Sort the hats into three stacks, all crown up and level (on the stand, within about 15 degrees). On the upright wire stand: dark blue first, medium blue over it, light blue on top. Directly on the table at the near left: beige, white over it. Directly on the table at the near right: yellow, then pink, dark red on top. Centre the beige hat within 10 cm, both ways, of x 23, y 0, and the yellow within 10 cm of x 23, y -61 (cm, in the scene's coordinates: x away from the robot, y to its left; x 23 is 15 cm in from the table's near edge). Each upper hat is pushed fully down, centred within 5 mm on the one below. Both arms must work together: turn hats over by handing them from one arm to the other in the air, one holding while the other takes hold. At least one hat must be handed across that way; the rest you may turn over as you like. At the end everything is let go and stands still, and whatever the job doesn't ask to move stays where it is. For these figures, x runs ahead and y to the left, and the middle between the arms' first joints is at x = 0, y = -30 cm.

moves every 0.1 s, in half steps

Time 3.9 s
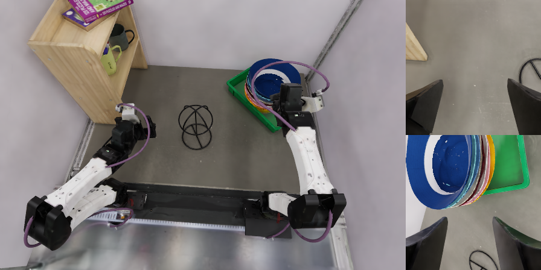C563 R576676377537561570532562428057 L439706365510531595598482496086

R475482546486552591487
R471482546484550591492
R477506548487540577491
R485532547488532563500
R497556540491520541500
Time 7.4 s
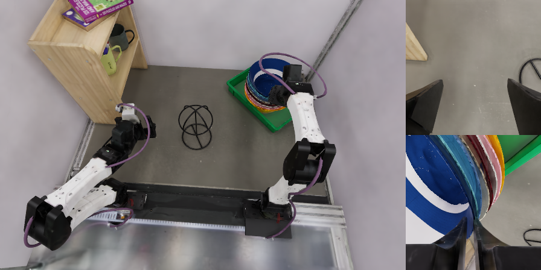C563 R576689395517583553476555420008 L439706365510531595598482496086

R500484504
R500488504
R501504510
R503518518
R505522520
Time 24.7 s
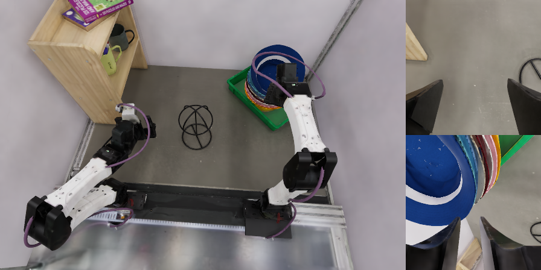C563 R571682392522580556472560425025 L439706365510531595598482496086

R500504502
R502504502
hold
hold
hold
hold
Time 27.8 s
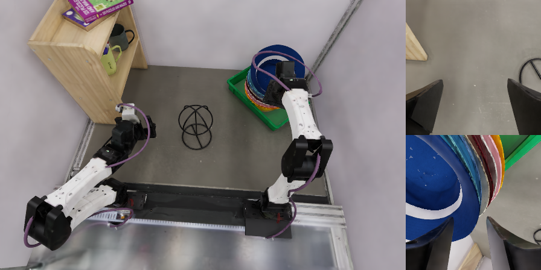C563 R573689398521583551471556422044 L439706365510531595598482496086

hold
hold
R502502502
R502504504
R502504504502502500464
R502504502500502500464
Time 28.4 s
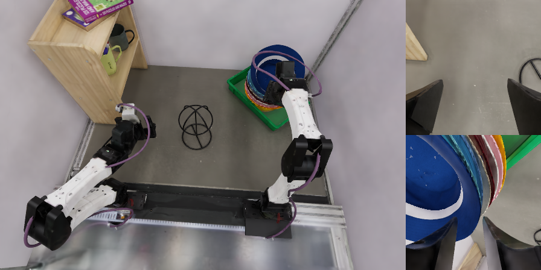C563 R573689398521583552471556422021 L439706365510531595598482496086

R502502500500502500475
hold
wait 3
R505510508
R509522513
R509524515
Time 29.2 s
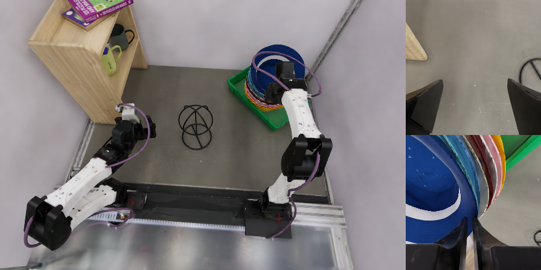C563 R573690399521583552471556422006 L439706365510531595598482496086

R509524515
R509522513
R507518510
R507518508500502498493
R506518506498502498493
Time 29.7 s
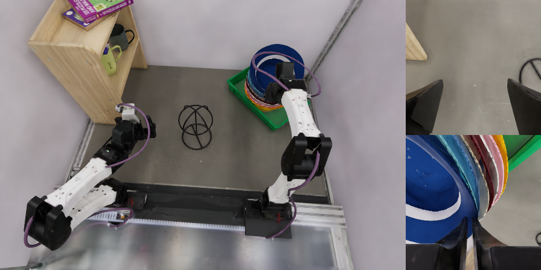C563 R573691400521583553470556423005 L439706365510531595598482496086

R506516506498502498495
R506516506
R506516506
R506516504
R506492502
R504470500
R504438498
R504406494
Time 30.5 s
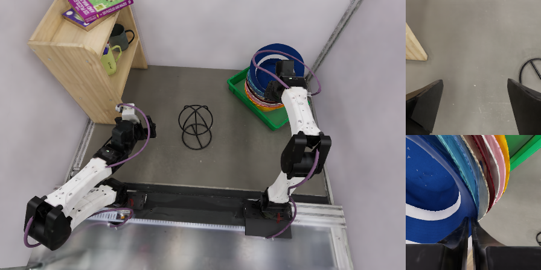C563 R573689401520584551470555422003 L439706365510531595598482496086

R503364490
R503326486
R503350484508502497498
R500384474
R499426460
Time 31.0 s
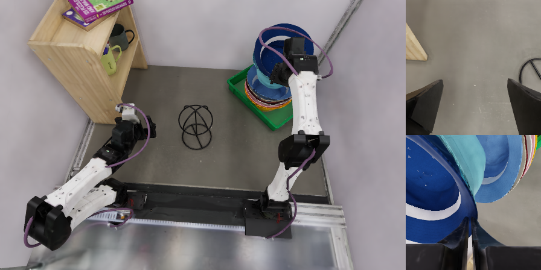C563 R573668403521583552470556423003 L439706365510531595598482496086

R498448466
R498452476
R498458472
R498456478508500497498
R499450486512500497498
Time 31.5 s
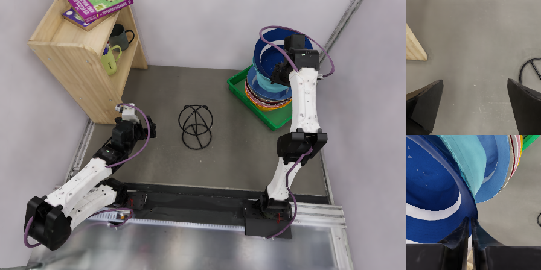C563 R573669401521586547470551419003 L439706365510531595598482496086

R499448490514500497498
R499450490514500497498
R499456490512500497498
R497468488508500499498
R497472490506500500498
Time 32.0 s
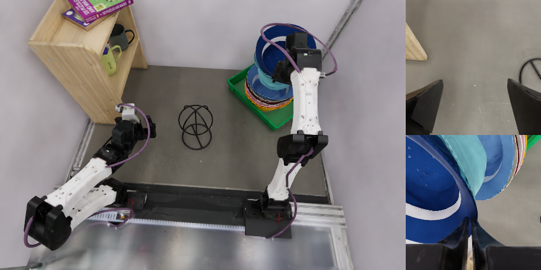C563 R574664400522584550470554422003 L439706365510531595598482496086

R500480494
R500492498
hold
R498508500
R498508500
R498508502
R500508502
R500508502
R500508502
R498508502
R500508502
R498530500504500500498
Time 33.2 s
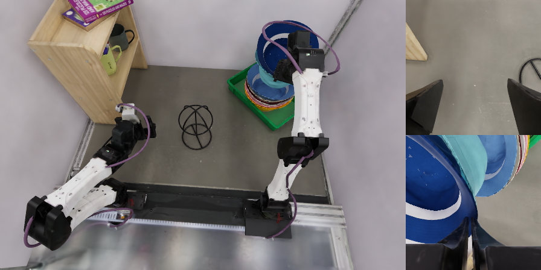C563 R574662399522583552470556423003 L439706365510531595598482496086

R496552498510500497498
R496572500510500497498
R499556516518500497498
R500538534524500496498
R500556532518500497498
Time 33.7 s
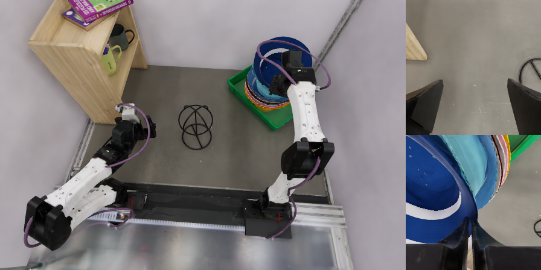C563 R574678396523583550470555422003 L439706365510531595598482496086

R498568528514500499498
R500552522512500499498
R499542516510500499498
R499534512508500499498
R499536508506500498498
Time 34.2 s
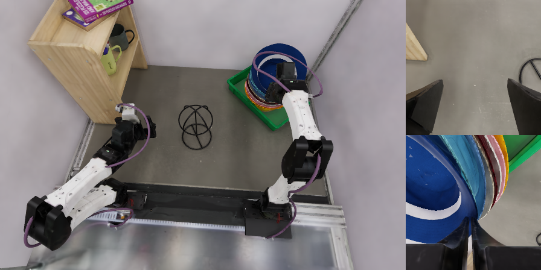C563 R574689399523581554471558424003 L439706365510531595598482496086

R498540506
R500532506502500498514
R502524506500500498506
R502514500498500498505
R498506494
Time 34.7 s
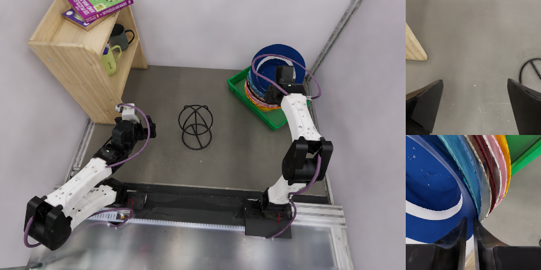C563 R574691399523579557471561427007 L439706365510531595598482496086

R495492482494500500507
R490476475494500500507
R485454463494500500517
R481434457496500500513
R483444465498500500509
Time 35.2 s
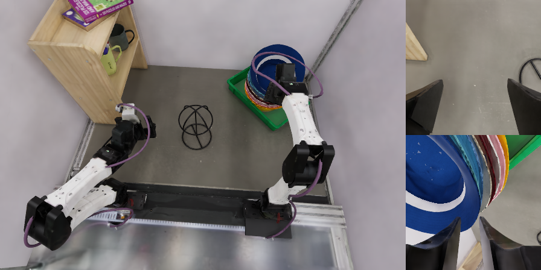C563 R572684396523579557471562427025 L439706365510531595598482496086

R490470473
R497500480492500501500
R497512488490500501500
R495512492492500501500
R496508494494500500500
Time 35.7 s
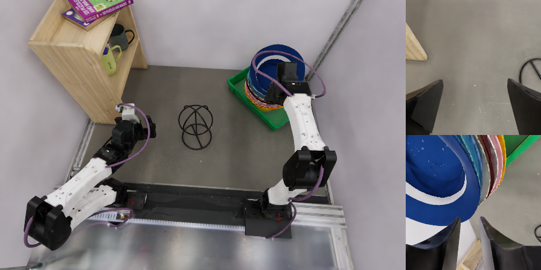C563 R572681393523579556471561426025 L439706365510531595598482496086

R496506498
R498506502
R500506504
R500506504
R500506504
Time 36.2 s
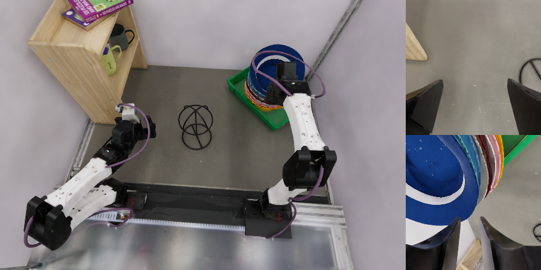C563 R571681393523580555471560425025 L439706365510531595598482496086

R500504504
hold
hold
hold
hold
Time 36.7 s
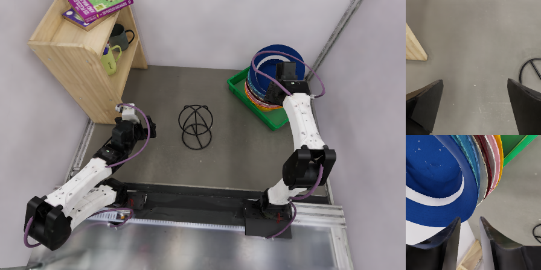C563 R571682393523580555471560425025 L439706365510531595598482496086

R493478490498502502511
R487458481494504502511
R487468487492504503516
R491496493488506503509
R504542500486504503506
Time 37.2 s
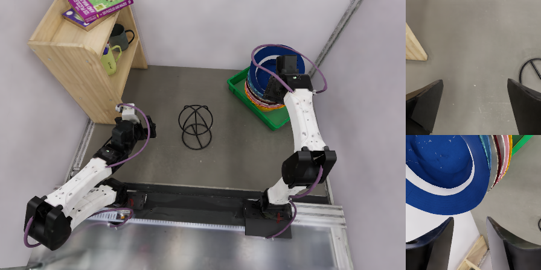C563 R569675394523580555470560426043 L439706365510531595598482496086

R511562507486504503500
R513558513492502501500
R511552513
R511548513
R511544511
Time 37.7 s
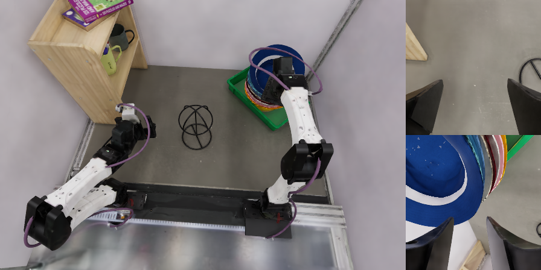C563 R570682396523582553469557424043 L439706365510531595598482496086

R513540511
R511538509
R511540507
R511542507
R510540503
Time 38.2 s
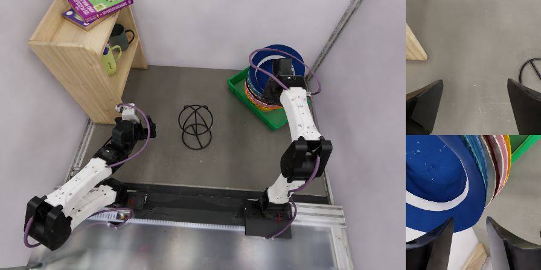C563 R571685399524581553468558425043 L439706365510531595598482496086

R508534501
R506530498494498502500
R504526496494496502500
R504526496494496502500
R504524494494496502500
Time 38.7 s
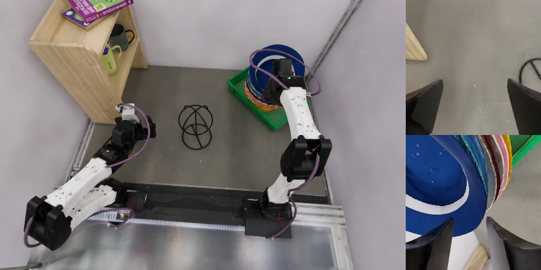C563 R572686399524582552468558425043 L439706365510531595598482496086

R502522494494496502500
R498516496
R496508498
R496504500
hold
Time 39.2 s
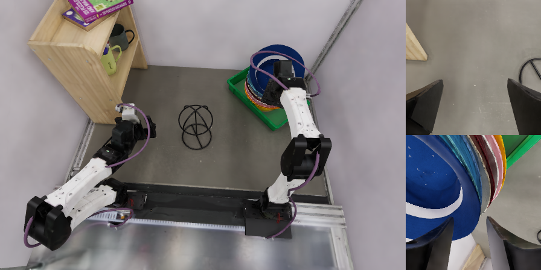C563 R572689399522583551468556423043 L439706365510531595598482496086

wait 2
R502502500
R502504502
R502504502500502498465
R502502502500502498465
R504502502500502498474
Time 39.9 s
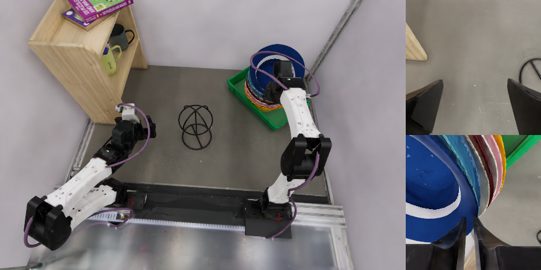C563 R572689399522583551469556423008 L439706365510531595598482496086

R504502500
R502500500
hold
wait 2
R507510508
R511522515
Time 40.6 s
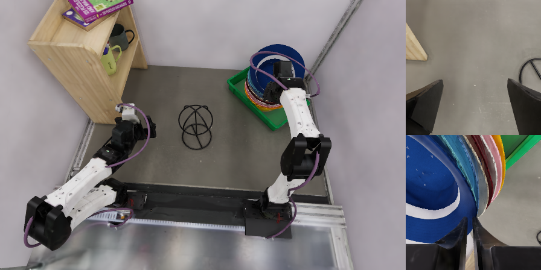C563 R572690399523583551469556423006 L439706365510531595598482496086

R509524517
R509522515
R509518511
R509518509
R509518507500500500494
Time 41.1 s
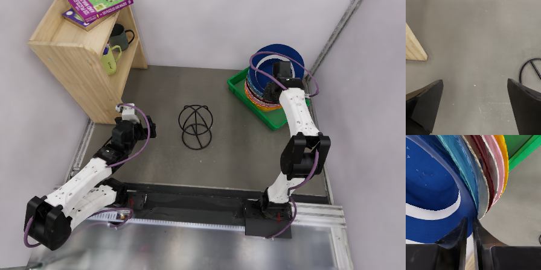C563 R572691400523583552469556424006 L439706365510531595598482496086

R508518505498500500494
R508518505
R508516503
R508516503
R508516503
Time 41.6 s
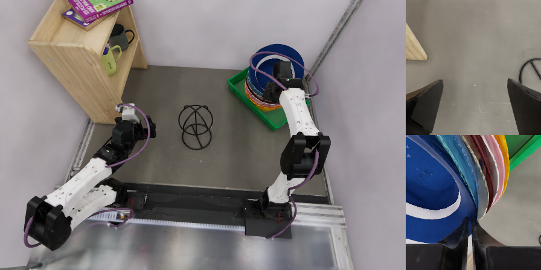C563 R572691401522582552469557424003 L439706365510531595598482496086

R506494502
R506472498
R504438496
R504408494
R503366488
